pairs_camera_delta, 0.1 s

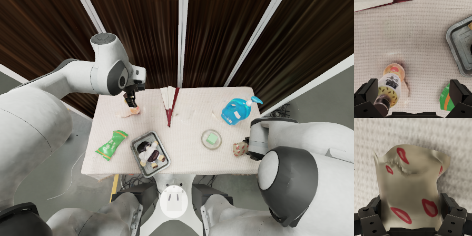R 434 183 821, -7 15 99, 20 97 -13, 62. L -213 -102 677, -1 39 92, 4 92 -38, 85. Camera 861, 1 -38 -92

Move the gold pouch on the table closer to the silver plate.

R: position x=+10 y=-5 z=+4 rotation rx=+0.1 ry=+0.7 rz=+0.0 grip=-40 | L: position x=+0 y=+0 z=+0 grip=+1
